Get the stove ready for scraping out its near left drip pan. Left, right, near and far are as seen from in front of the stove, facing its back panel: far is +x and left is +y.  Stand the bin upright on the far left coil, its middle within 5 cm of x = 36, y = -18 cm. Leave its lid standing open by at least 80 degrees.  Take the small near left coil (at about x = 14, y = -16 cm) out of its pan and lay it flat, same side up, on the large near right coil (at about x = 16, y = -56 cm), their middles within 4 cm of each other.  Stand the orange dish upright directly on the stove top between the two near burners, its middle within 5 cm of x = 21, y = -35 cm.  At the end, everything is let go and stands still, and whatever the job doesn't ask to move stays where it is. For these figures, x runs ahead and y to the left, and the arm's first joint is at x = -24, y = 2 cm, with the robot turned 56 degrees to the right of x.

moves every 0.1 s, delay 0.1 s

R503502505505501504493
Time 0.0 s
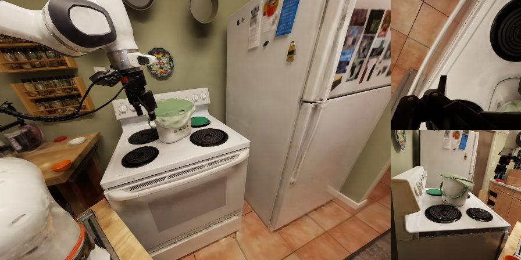C525 R449542362503599510424495565088e380477255

R506504511509502509493
R512509522518503517481
R517513531526504524486
R520516537531504528474
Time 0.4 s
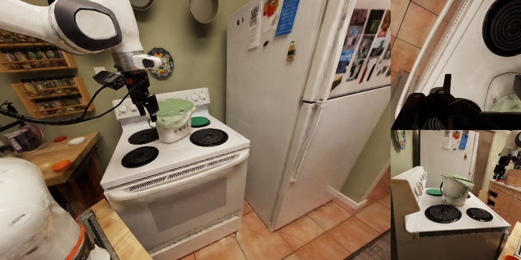C525 R450543365494598520427482566073e383476255

R522517539532504530485
R522517540533505530471
R523516541532505530481
R524515542532506529471
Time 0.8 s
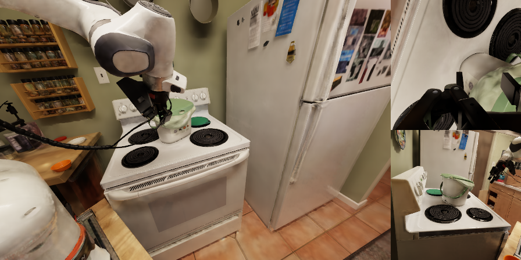C525 R456547375466580550443441556049e395473258

R525515542532506528477
R528515542532506528473
R529515541531506528483
R525520545527505524477
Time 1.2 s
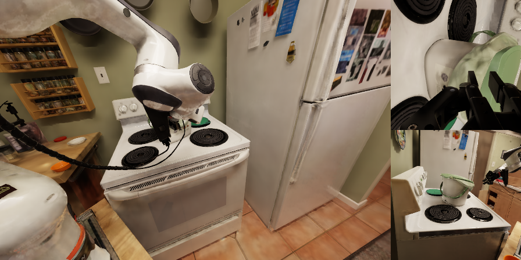C525 R460551384451549572467413537023e410470264

R521527549523505519484
R513530545514503510493
R506531539507501503500
R504522526
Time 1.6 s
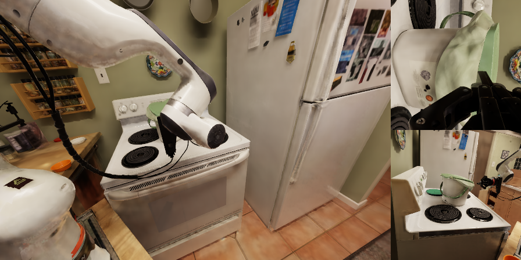C525 R463555395447514584494401513000e422468289

R505508515
R507497507
R507492504503501500500
R506491502503501500500
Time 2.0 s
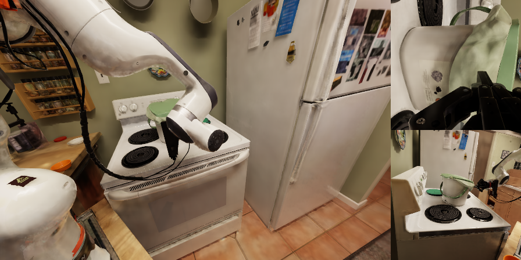C525 R463563401446514583493401513000e423470302

R504494501
R502498501
hold
hold
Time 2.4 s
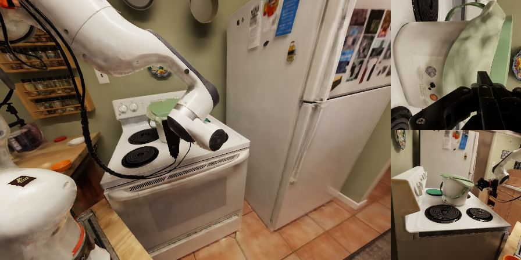C525 R464561402447513584493401511000e423470302

hold
R499502500
hold
hold
hold
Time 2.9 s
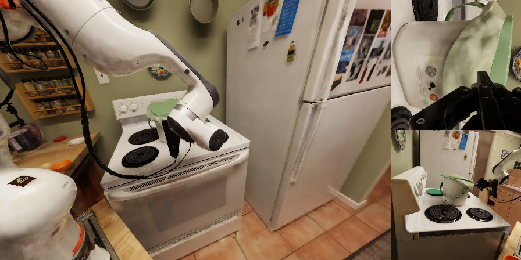C525 R464561402447512584493401510000e423470303

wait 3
R495500507
R490500514500502500500
R485500521
R481502525499504499500
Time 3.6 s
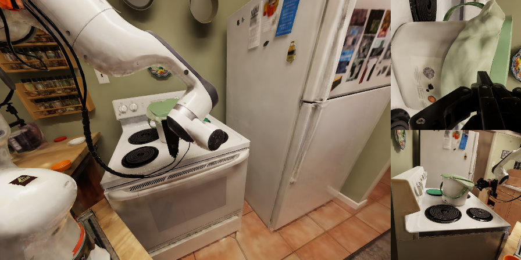C525 R463560404447511584494401510000e423470303

R478502526499504499500
R477501525499505499500
R483489515498504498500
R490477506497504497500
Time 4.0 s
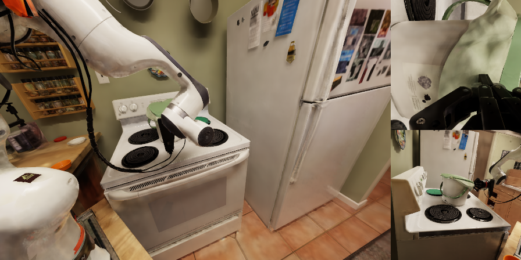C525 R458562413449513585493401511000e422470304

R496466497496503496500
R499458492495503496500
R499450490492501493500
R499442491489500491500
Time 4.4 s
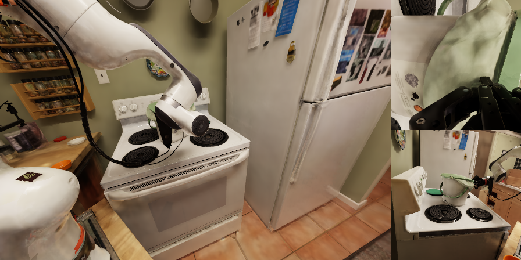C525 R457556415452518586489402515000e420468295

R500432497487500488500
R502423503485501485500
R499421509484502483500
R497422514484503482500
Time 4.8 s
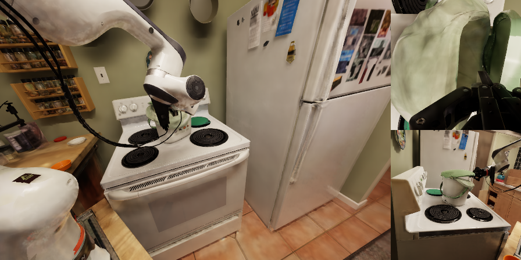C525 R457542416453532582480405525000e418468281

R490428519483503482500
R486434522483503482500
R482441527482504481500
R479445531482504481500
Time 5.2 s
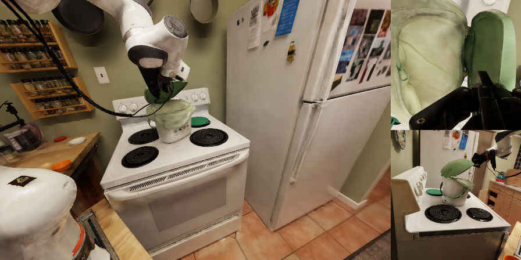C525 R451518422459554574463416541000e412467275

R477452537482505481500
R475457542482504481500
R477468542484504483500
R482475541485504485500
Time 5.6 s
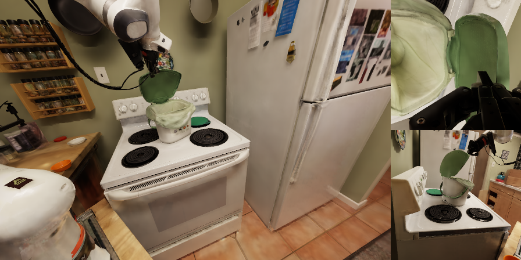C525 R439504431471571564450432553000e409467281

R486482537487504486500
R489485534488504487500
R489487532489503488500
R488488532490503488500
